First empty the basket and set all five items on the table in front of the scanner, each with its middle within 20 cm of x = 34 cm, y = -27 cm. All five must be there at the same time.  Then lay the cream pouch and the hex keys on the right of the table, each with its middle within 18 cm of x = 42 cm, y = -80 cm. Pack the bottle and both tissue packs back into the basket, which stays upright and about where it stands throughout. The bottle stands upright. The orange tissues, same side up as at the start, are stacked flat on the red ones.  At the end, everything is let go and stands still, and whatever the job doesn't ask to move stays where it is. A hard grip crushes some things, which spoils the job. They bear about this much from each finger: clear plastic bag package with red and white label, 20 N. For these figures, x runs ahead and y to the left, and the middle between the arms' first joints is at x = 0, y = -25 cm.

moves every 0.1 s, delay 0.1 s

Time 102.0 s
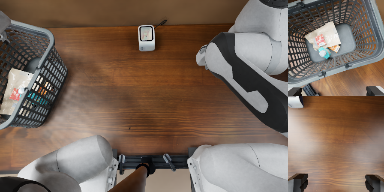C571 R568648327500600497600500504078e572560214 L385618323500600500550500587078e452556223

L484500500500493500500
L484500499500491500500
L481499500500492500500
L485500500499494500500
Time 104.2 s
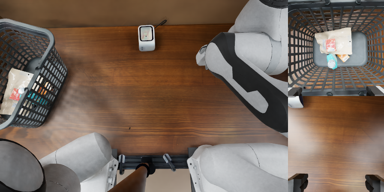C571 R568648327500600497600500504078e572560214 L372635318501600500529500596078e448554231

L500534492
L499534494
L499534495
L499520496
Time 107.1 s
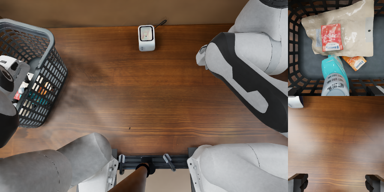C571 R568648327500600497600500504078e572560214 L372678314500600500529500596078e436554249

L500508501
L500508500
L500505500
L500502500500499500460
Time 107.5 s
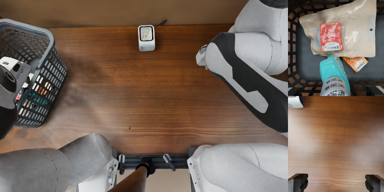C571 R568648327500600497600500504078e572560214 L372681314500600500529500596078e435554251

L501500500500499500460
L501500500500500500462
L501500500500500500483
L500500500500500500490
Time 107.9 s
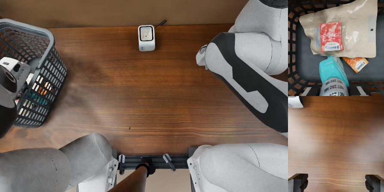C571 R568648327500600497600500504078e572560214 L372681314500600500528500596033e435554252

L500500500500500500490
L500500500500500500490
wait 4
L501476504
L502452508500501500490
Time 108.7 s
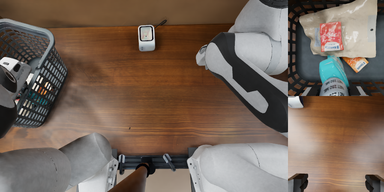C571 R568648327500600497600500504078e572560214 L372676316500600500529500596033e438554247

L501433510
L500437508499501500490
L501446508
L501445510499501500490
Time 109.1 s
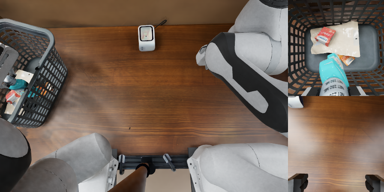C571 R568648327500600497600500504078e572560214 L373650320500600500530500595033e445554236

L501440509
L501440507499501500490
L506443509499502500490
L510444511
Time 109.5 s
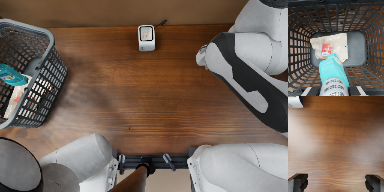C571 R568648327500600497600500504078e572560214 L374629323500600500532500595033e448554231

L525451514500504500490
L536459514500506500490
L540478513500506500490
L534489509499506500490
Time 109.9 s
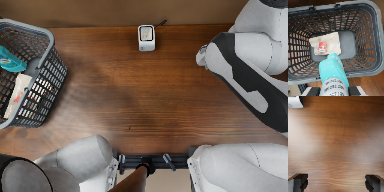C571 R568648327500600497600500504078e572560214 L387612329500600500540500592033e451555227

L530496507499506499490
L533497508500506500490
L535498508501505500490
L534500507500504500490
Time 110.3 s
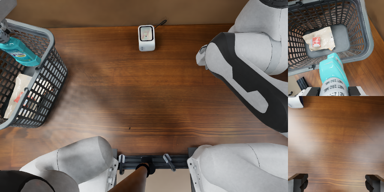C571 R568648327500600497600500504078e572560214 L401611332500600500548500588033e452556225

L533503508500505500490
L533504509500506500490
L533506508500505500490
L531508508501505501490
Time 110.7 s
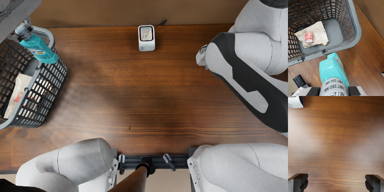C571 R568648327500600497600500504078e572560214 L415613336501600499555500584033e453556223

L530511509501505500490
L531512509500504500490
L529515510500504500490
L528517512500503500490
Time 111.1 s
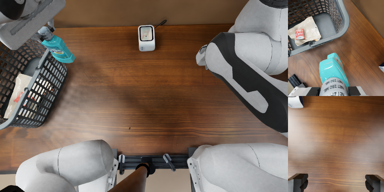C571 R568648327500600497600500504078e572560214 L428618339500600499561500579033e453556223

L526520511500503500490
L524521511500503500490
L524521511501503500490
L523523510501503500490
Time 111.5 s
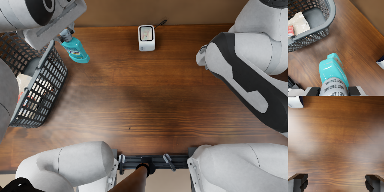C571 R568648327500600497600500504078e572560214 L439627344501600499565500576033e453555227

L522524510500503500490
L521525511500503500490
L520525512500502500490
L521526511501502500490
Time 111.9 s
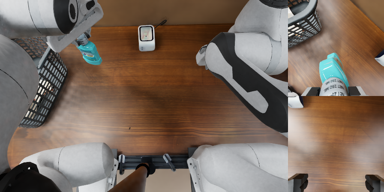C571 R568648327500600497600500504078e572560214 L449639348500600499569500573033e452554233

L522525510500503500490
L521525510500503500490
L521525511500503500490
L521526511501503500490
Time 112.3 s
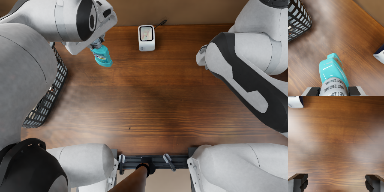C571 R568648327500600497600500504078e572560214 L457649352500600499572500570033e452553241

L521525510501503500490
L520525511500503501490
L520525511500503501490
L521525512500503500490
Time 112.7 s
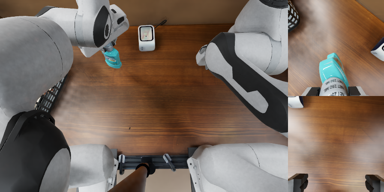C571 R568648327500600497600500504078e572560214 L466660355500600499575501566033e452554251

L521525512500503500490
L520525512500503501490
L522525512501503501490
L517526509
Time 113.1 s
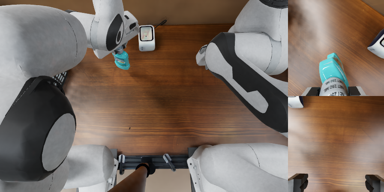C571 R568648327500600497600500504078e572560214 L476673360500600499578500562033e451556264

L510524507500501500490
L506520506
L507515506
L507512504501501500490
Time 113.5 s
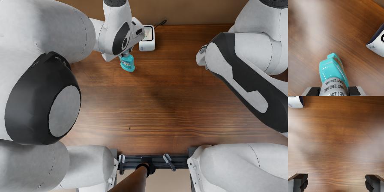C571 R568648327500600497600500504078e572560214 L479680361500600499579500562033e451558271

L504508503
L501507502
L499506501
L500507501
